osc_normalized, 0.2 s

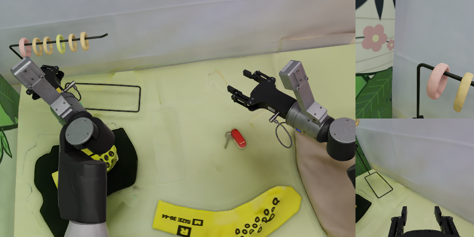R 520 -132 204, 69 64 -33, 65 -76 -10, 50. L 605 337 209, 78 52 -34, 58 -80 13, 4. Camera 141 59 1091, 33 -4 -94, -12 -99 0

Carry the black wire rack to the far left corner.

[0.000, 0.000, 0.000, 0.000, 0.000, 0.000, -0.42, -0.002, 0.155, -0.009, -0.004, 0.001, 0.138, 1.00]
